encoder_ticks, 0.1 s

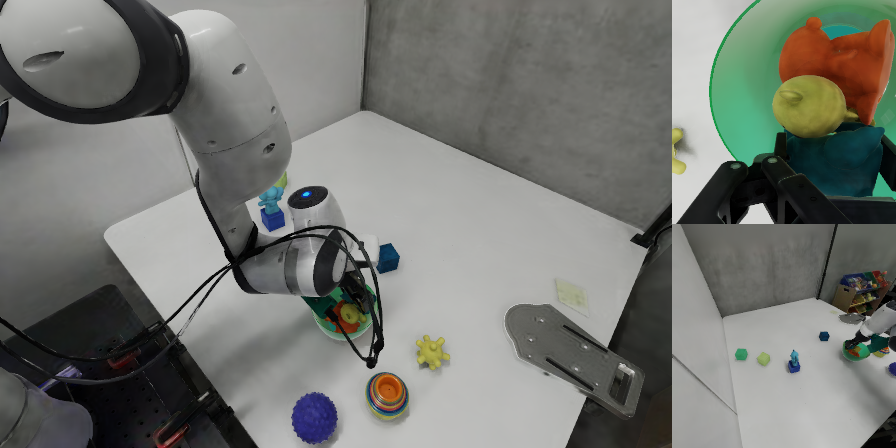R joints -4 42 -13 -124 -41 182 39, 570 -123 68, 25 -17 -95, 16 98 -13, 64. Camera 195 -399 750, 53 49 -69, 69 -72 2
2008,2528,1906,633,1577,4124,2496,64

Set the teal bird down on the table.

1973,2451,1946,597,1579,4072,2473,25
